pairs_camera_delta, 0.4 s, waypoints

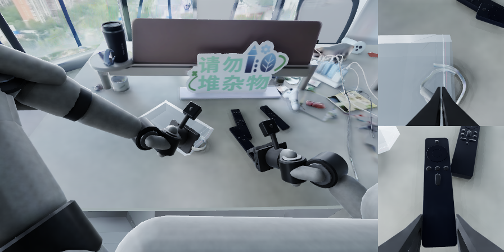R 219 86 624, -28 -4 96, 94 -22 27, 36. L 15 36 646, 49 5 87, 75 49 -45, 1. Base. Camera 545, 2 -70 -71

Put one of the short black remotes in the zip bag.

R: position x=-51 y=+55 z=-24 rotation rx=-1.0 ry=-17.7 rz=-20.5 grip=-36 | L: position x=+0 y=+0 z=+0 rotation rx=+0.0 ry=-0.1 rz=+0.0 grip=-1 | base forward=+0 left=+0 turn_left=+0.0
